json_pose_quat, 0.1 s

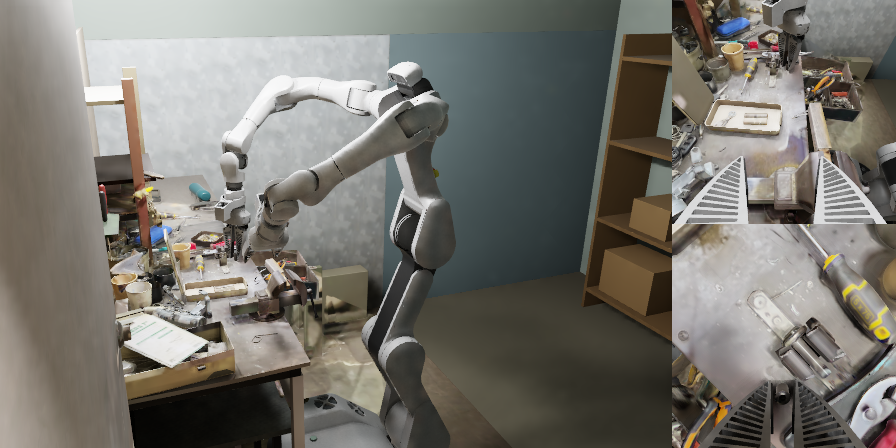R 370 -272 24, 5 5 -100, 71 -70 0, 22. L 380 163 193, 1 -70 -72, -100 -1 0, 75. Base. Camera 738 1708 863, -33 -88 -34, -94 35 0
{"right": {"position": [0.370, -0.272, 0.024], "rotation": [0.013, -0.921, -0.387, -0.033], "gripper": 0.022}, "left": {"position": [0.380, 0.163, 0.193], "rotation": [0.265, 0.660, -0.650, 0.266], "gripper": 0.075}, "base": [0.000, 0.000, 0.000]}

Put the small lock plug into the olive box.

{"right": {"position": [0.368, -0.272, 0.023], "rotation": [0.014, -0.921, -0.389, -0.032], "gripper": 0.015}, "left": {"rotation": [0.265, 0.661, -0.650, 0.266], "gripper": 0.076}}
